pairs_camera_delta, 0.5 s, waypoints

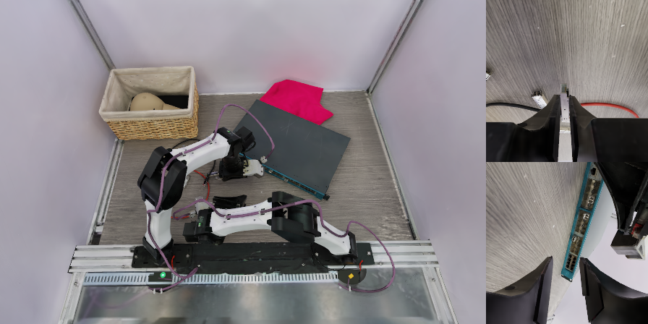R -6 138 925, 22 -45 87, 8 -88 -47, 29. L -61 61 1012, 9 52 85, -5 86 -52, 8. Camera 951, -3 -50 -87

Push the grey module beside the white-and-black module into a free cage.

R: position x=-8 y=+1 z=-3 rotation rx=+3.6 ry=+3.5 rz=-6.3 grip=-1 | L: position x=+14 y=+16 z=-33 rotation rx=-10.5 ry=-26.5 rz=-31.9 grip=-8
